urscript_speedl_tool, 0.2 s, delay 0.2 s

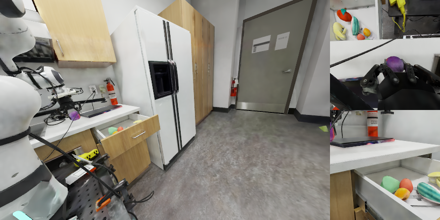R -701 180 679, 15 99 3, -69 12 -72, 54. Camera 449, -4 30 95, 99 13 0

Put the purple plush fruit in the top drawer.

speedl(in_tool([-0.001, -0.001, -0.002, 0.00, 0.00, 0.00]), a=5)
rq_move(215)
